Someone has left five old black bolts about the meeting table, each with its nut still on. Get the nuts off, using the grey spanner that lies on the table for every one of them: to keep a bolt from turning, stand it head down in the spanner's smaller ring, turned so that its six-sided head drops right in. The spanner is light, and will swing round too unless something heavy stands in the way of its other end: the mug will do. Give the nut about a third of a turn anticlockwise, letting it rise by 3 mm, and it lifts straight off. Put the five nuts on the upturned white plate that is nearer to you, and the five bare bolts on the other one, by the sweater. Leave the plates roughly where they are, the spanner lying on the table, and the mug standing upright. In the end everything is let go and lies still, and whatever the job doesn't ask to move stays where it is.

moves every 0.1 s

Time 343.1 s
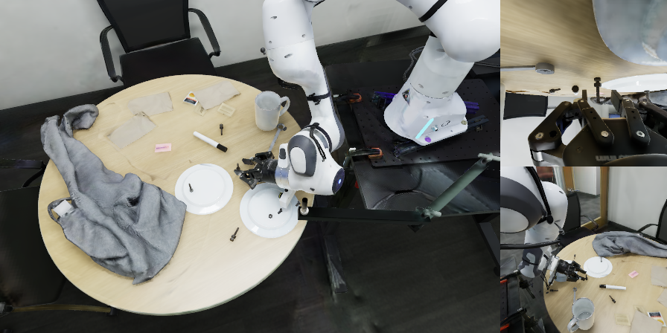C558 R492725387426551544449500414048e537590422

R500499500500500500505
hold
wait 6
R500494500499499497500
R500488500499499494500
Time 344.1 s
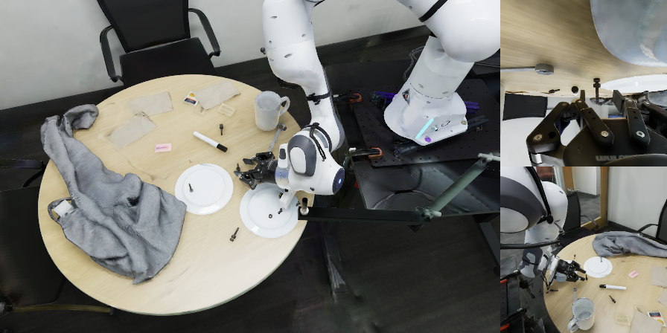C558 R492725387426552543450500414051e537589423

R499488502498497487500
R499488504498495482500e515468528
R500490507497494478500e518466531
R501492509497493477500
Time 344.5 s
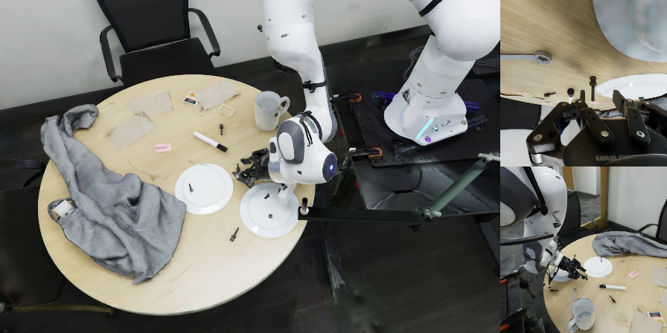C558 R491724386435566538454506411051e540582429

R503494509497492476500
R503495506496491476500
R501496504496491477500
R498497503495490478500
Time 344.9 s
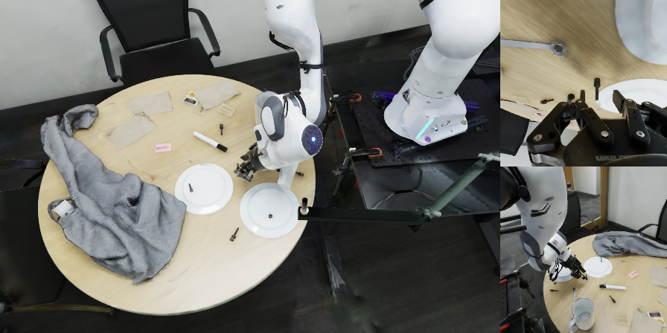C558 R492723387451582528465511407051e545575436

R497498503495490478500
R497500504494490478500
R496500504494489478500
R496501504493489479500
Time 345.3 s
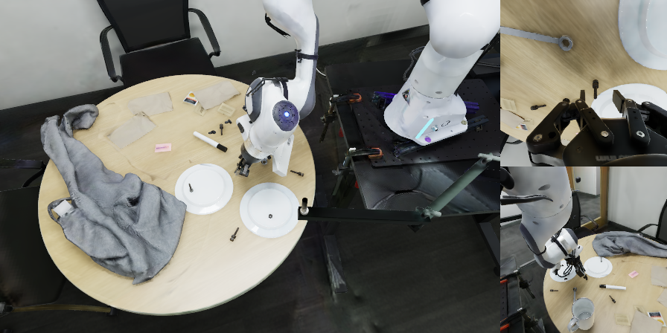C558 R492722386469594517478511403051e548572439

R497503505492488479500
R498504507492488479500
R499506507491488480500
R499508507491488480500
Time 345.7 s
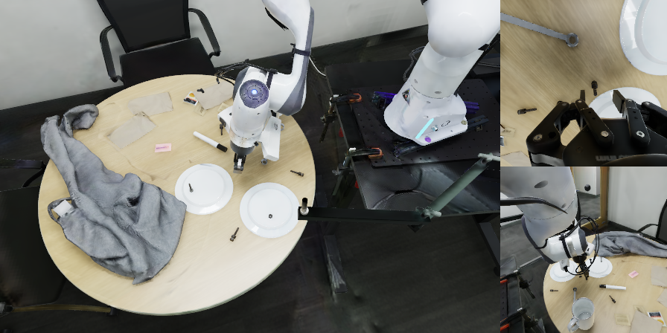C558 R491721387489599506491505400051e549573442

R500514505493491485500
R501519502495494491500
R503522498497497495500e494520501
R504523497498499496500e493519499
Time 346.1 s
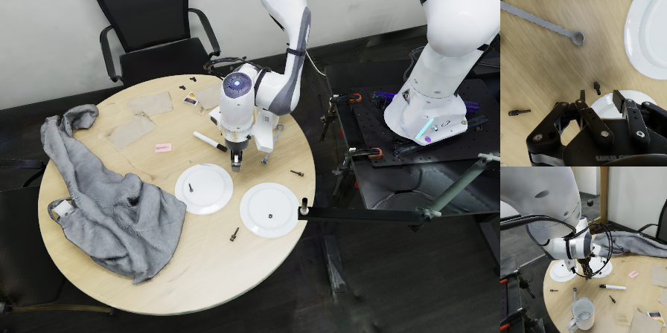C558 R491723388497600500498500400051e550575444

R504522499499499496500
R502522502500499497500
R502520502
R502517502
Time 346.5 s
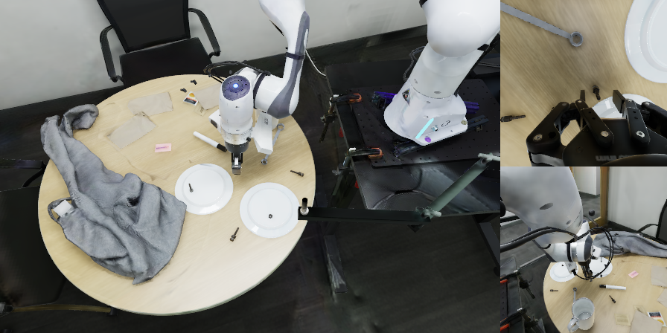C558 R491726387498600499499499400051e549578444

R502514502
R502512503
R502511503
R502510503
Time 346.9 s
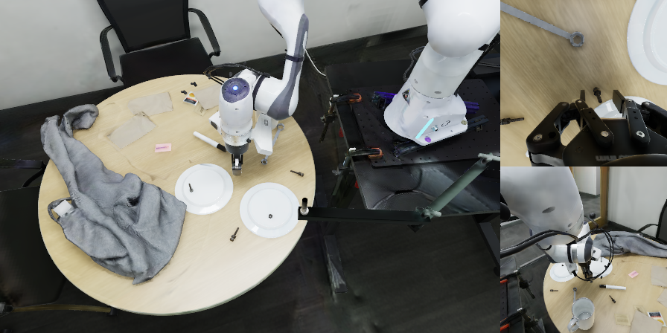C558 R491728388499600499499499400051e548579444

R501507501
R500504500
hold
hold
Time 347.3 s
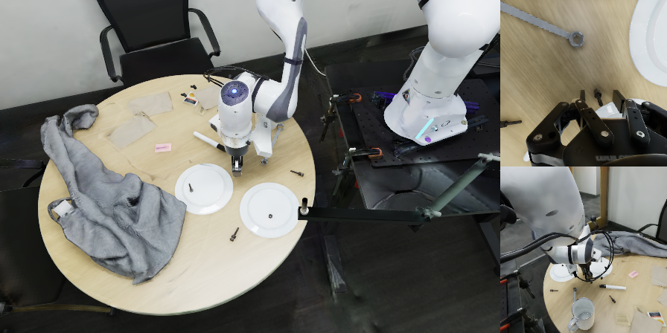C558 R491730388500600500499500400051e547581443

R501499502
R501499502
R501499501
R501499501
R501499501
R501499501
R501499501
R501499501
R501499501
R501499501
R501499501
R501499501
R501499501
R501499501
R501499501
hold
R501498500500500499460
R501498500500500499460
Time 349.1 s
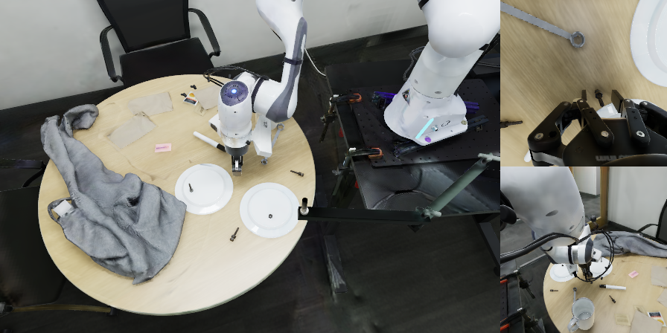C558 R491730388500600500499500400042e547581443

R500498500500500500460
R500498500500500500464
R500498500500500500474
R500498500500500500484
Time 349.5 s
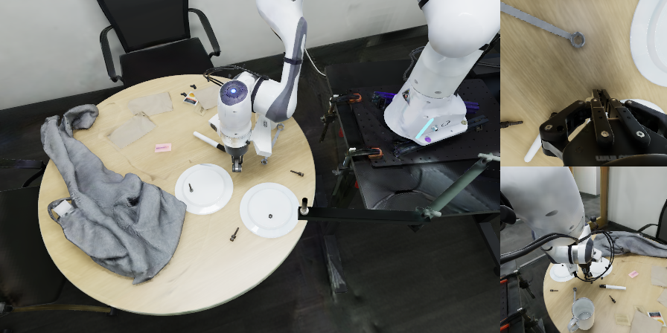C558 R491730388500600500499500400012e548580443

R500499500500500500489
R501499500500500500489
R501500500500500500489
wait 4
R500491500
R500482500
R513472505500506500490
R525465511501512500490
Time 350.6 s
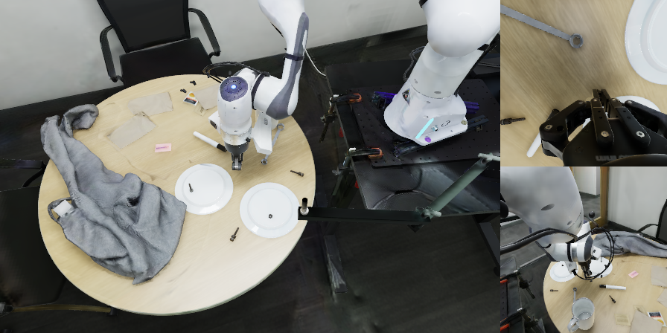C558 R492726388500600499497499400012e549577444

R539472517501518500490
R546480519501521500490
R539488515500518501490
R534496512499516502490e510479499
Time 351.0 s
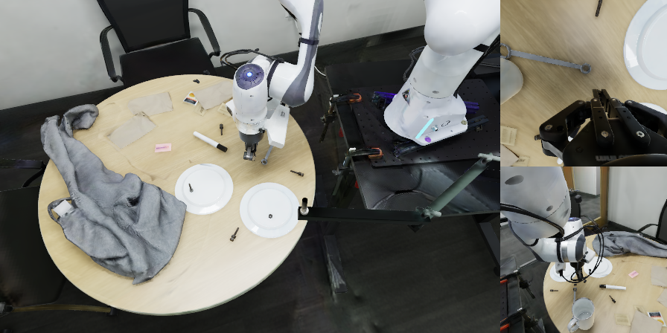C558 R504720394503600501480502402012e555568447

R528501509499515503490e506485497
R524503508499514503490
R519503506499512503490
R511501503498509503490
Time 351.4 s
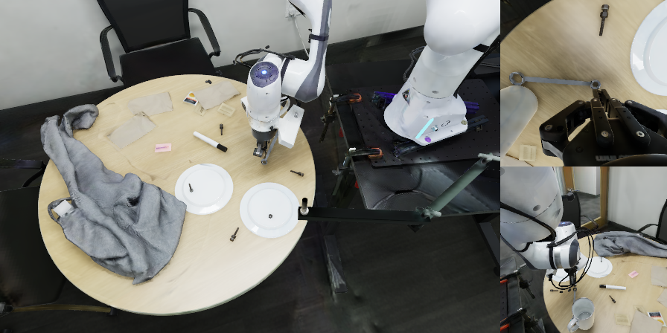C558 R513721397503600502468503405012e556566448

R504504500498506504490
R499507499498504504490
R497509497498502504490
R496511496497502503490
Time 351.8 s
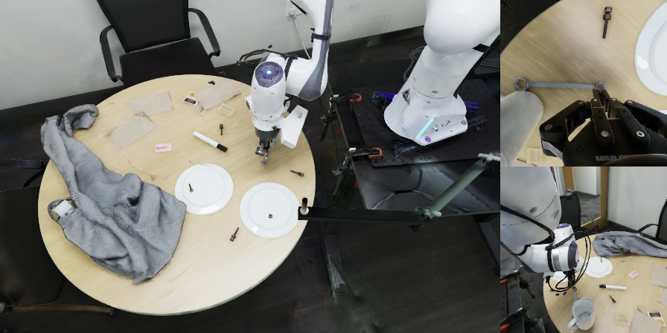C558 R514722398502600503465503406012e557566448

R496513494497501503490
R495516492497501502490
R494516491497501503490
R493515491496501503490
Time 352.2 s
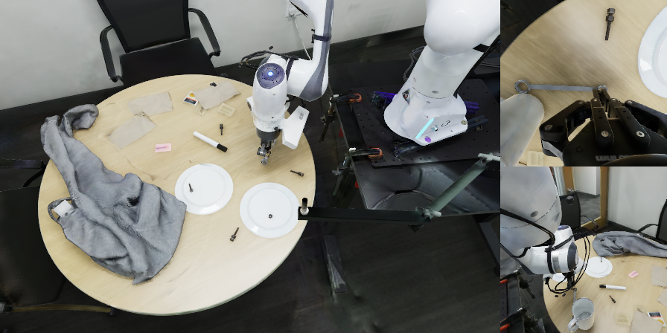C558 R516724399503600503465504406012e556566448

R491513492497501503490
R490511492496501503490
R490510492497501503490
R490509492497501503490
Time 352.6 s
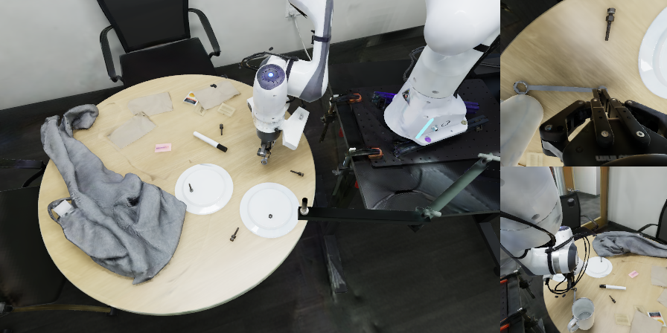C558 R515724398502600503465503406012e556567448

R490509492497501503490
R492509493497501502490
R495507495
R497504498
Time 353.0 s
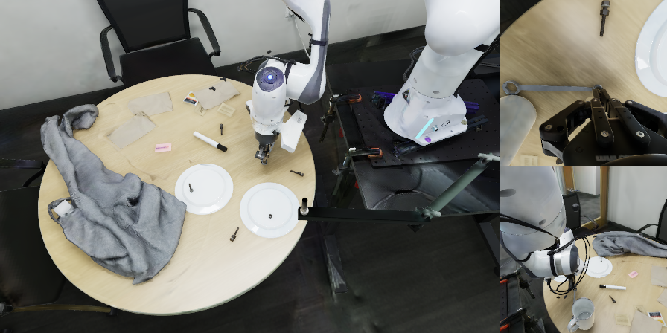C558 R513727397501600500464500407012e555569448

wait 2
R500498501
R501498501
R501498501
R501498501
R501498501
R501498501
R501498501
R501498501
R501498501
R501498501
R501498501
R501498501
R501498501
R501498501
R502498500
R502498500
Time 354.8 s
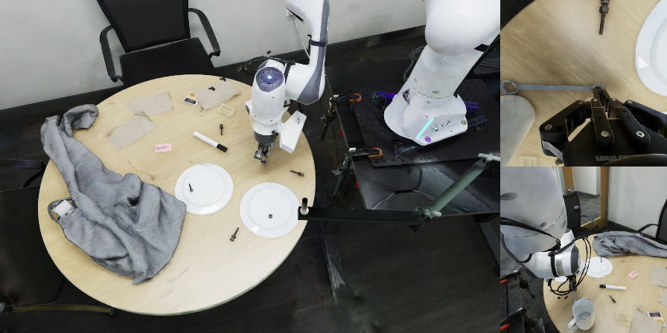C558 R513727397500600500464500407012e554570448

R502499499
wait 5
R499501500
hold
R500502500
R500503500
R500503500
R500504500
R500505500
R500505500
R500506500
R500506500
R500507500
R500508500
R500509500
